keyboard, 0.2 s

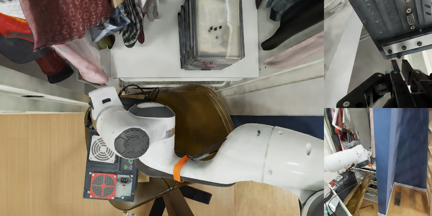R -156 793 33, -40 87 28, -48 7 -88, 13. Camera 731, 8 100 2, 100 -8 0

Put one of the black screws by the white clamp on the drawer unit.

> f3 s1 x1
